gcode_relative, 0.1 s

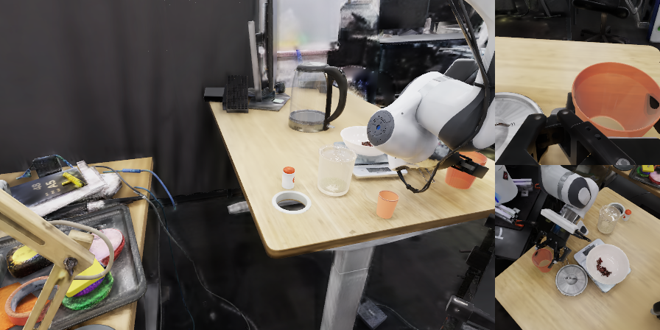R 301 -299 57, -35 -84 -42, -92 39 0, 71. Camera 207 528 411, 65 -58 -48, -67 -74 -2

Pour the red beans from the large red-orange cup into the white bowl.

G91 G1 X0.6 Y-0.7 Z1.0 A0.0 B0.0 C0.0 S36.7
